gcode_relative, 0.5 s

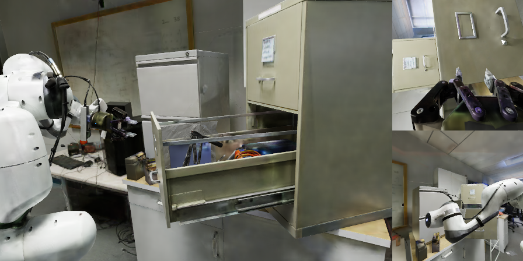R 456 154 370, 31 -92 -23, -2 23 -97, 44. Camera -181 -571 569, 81 54 -23, 54 -84 -6

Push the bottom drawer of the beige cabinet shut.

G91 G1 X10.9 Y-55.7 Z7.5 A-4.5 B-0.3 C0.9 S44.4
